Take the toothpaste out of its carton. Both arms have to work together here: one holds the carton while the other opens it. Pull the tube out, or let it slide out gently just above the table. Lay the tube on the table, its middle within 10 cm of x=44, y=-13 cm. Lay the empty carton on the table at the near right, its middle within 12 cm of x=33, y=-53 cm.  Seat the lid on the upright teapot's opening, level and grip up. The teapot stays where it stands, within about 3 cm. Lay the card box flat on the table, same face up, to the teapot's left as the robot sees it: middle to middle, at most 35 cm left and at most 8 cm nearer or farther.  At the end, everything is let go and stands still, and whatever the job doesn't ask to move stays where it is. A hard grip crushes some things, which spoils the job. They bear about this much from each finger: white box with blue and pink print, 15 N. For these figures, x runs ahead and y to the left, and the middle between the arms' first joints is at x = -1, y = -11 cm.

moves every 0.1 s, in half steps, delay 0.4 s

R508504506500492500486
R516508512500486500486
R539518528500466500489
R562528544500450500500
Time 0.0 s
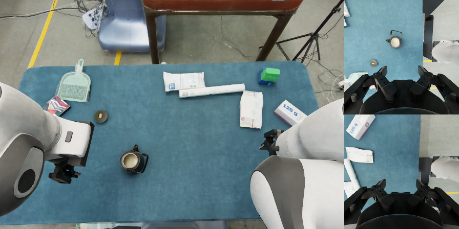C567 R561644273500600497494497400085e554557157 L436642280500600497493497400085e429557164

R581538559497436500500
R589544568497428500500
R591548575496424499500
R591548578496420499500
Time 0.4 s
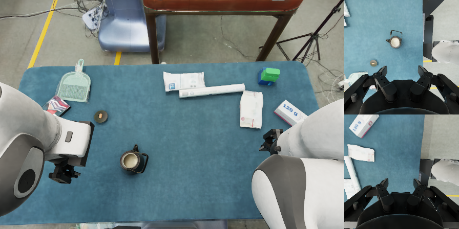C567 R564645276500600499506499400071e555556160 L436642280500600497493497400085e429557164

R591548578496420499500
R593548579497418498500
R595548580495418496500
R595548580497418495500
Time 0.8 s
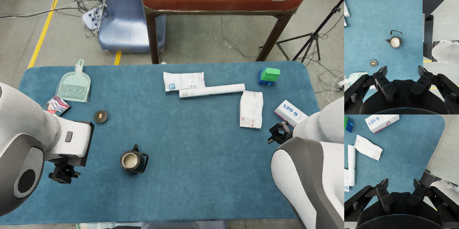C567 R577651284499600500540500409072e559552171 L436642280500600497493497400085e429557164

R596548579497418495500
R596548579497418495500
R596548579497420498500
R593550582496420499500
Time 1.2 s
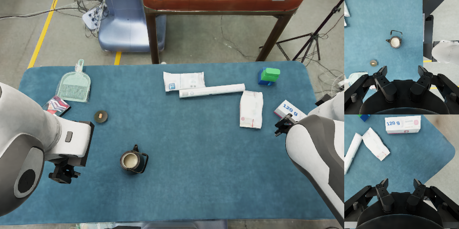C567 R589657294499600500573501431072e563550186 L436642280500600497493497400085e429557164

R592550583497420500500
R591552585497420500500
R594552585497420500500
R595554583497420498500
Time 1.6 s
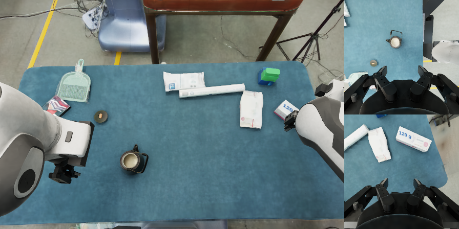C567 R603662303500600500594500466072e564550202 L436642280500600497493497400085e429557164

R599558581497420498500
R599562578498422499500
R591574575497422500500
R584582572499422502500
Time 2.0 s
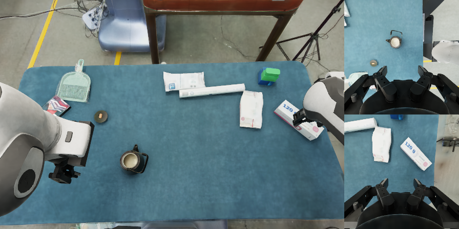C567 R615668313500600500600500505072e565554218 L436642280500600497493497400085e429557164

R570584563499430502500
R559580557499438502500
R545564546500452500500
R531548538502466501500
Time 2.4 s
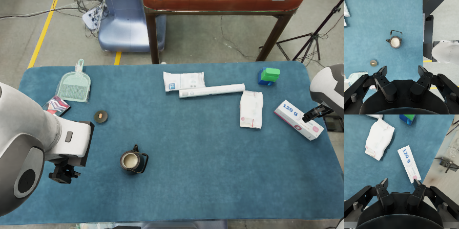C567 R628676322501600500590499543072e568560233 L436642280500600497493497400085e429557164

R519528528502480501500
R512516520502488504500
R509510515503494502500
R506508512
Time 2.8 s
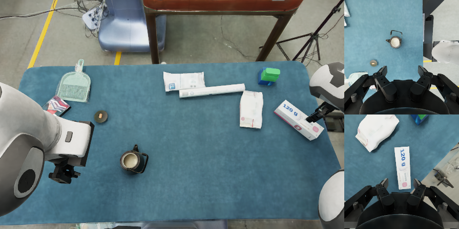C567 R635685327501600499576500566072e572567242 L436642280500600497493497400085e429557164

R505510509
R504510508
R505510507
R503508505
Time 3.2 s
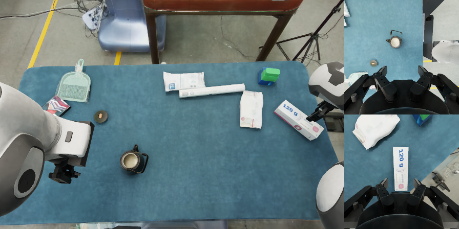C567 R636686329501600499573500568072e573569244 L436642280500600497493497400085e429557164

R503504505
R500502503
hold
hold
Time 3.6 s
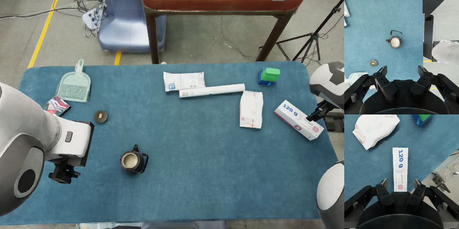C567 R636687330500600500572500569072e573569244 L436642280500600497493497400085e429557164

hold
hold
R499516494
R499536492500498500500
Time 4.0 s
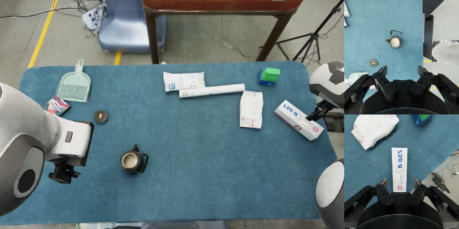C567 R636688330500600500572500569072e574570245 L436642280500600497493497400085e429557164

R499570489
R497598485
R497610485
R497608488
R497586490
R498564493
R498534496
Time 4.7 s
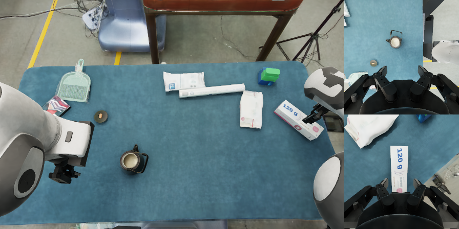C567 R636698330500600501572500570072e575574248 L436642280500600497493497400085e429557164

R498514499
hold
R499496502
hold
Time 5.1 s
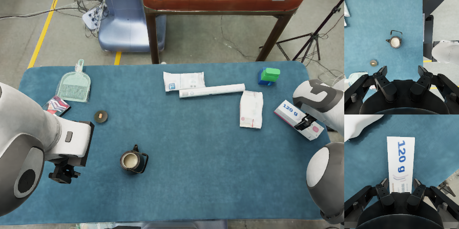C567 R636711328500600500572500570072e577579252 L436642280500600497493497400085e429557164

hold
hold
hold
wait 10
R498500496497500500485
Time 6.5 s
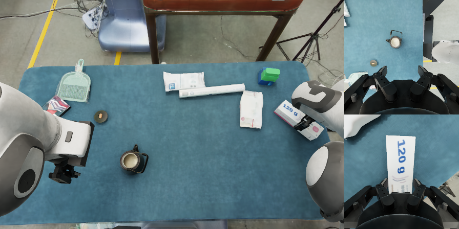C567 R636711329500600501572500570072e578579253 L436642280500600497493497400085e429557164

R498500496497500500485
R498500496497500500487
hold
hold
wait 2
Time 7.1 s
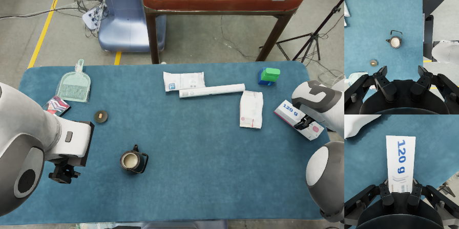C567 R636711329500600501572500570056e578579253 L436642280500600497493497400085e429557164

hold
hold
hold
hold
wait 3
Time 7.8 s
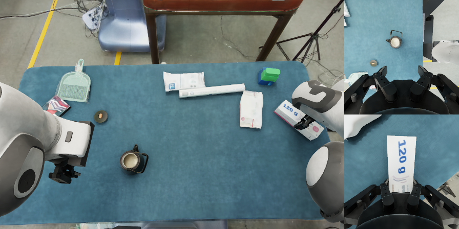C567 R636711328500600500572500570056e578579253 L436642280500600497493497400085e429557164

hold
R503484500
R503468500
R503428502
R503390505
R486366504504514498500
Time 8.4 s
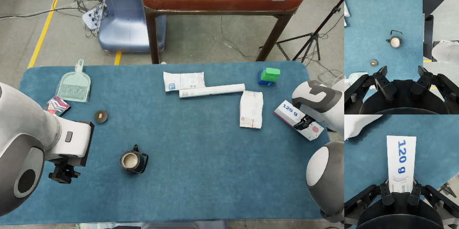C567 R635711328499600499571501570056e578579252 L436642280500600497493497400085e429557164

R468356502504524498500
R432390492504542498500
R401428480504556498500
R380464471502568497500
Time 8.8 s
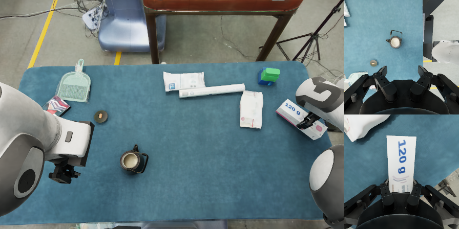C567 R636701328499600498572502570056e576574249 L436642280500600497493497400085e429557164

R374484466501572498500
R375490467502574497500
R383488471507576495500
R386484473508576493500
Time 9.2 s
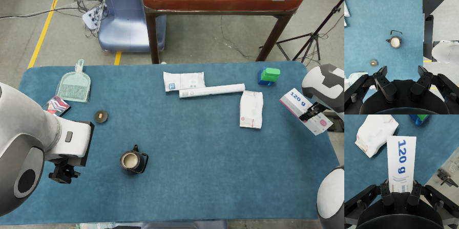C567 R625687327499600498586502551056e570566241 L436642280500600497493497400085e429557164

R387482474509576495500
R386480476509576495500 L513508506501500496500
R385480478511576496500 L527516511500498490500
R385480478511576496500 L560534524501496480500
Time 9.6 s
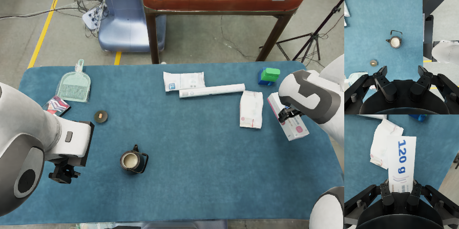C567 R605687323499600495599502516056e563561235 L436642280500600497493497400085e429557164

R385482478511576496500 L589552535499494469500
R385482480511576496500 L608570545499494463500
R384482482511576496500 L614578547497492459500
R383482484511576496500 L614580550497492459500
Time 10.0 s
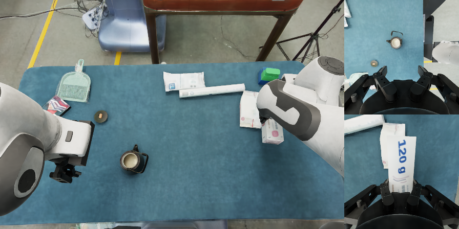C567 R587685319499600495598500478056e559557228 L438643281503600498494499400085e428556166

R380482484512576497500 L613580551498492458500
R380482484512576497500 L610578551500494459500
R380482484511576499500 L610578551500494459500
R379482485511576499500 L610578551498494460500
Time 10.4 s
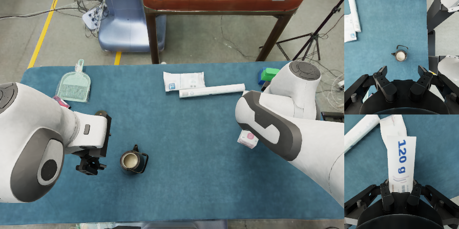C567 R570684315500600494582497443056e556554222 L455651287523597500497501400085e426553175

R379484485511576499500 L609578553498494460500
R380484487511576499500 L608576557500494462500
R382484485511574499500 L608576563501494463500
R396484489512566502500 L601574565502494466500
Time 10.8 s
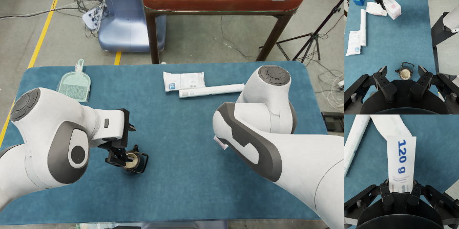C567 R552683311501600495555495416056e554553218 L472661294544590502502501400085e426550189

R409486492512558502500 L595574563501496470500
R434488496512544502500 L572562554502496478500
R450488501509534502500 L552550547501498483500
R471490505509522502500 L532532533502500488500
